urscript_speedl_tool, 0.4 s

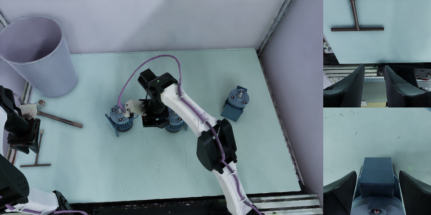R 6 845 399, -22 97 -6, -20 2 98, 63. L -443 802 259, 2 100 -3, 100 -2 5, 30. Camera 926, 2 88 47, 100 -2 0

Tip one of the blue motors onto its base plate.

speedl(in_tool([0.000, 0.000, -0.001, -0.01, 0.01, 0.00]), a=5) # right
rq_move(123) # right
speedl(in_tool([0.002, 0.000, -0.002, 0.00, 0.01, 0.00]), a=5) # left
rq_move(171) # left
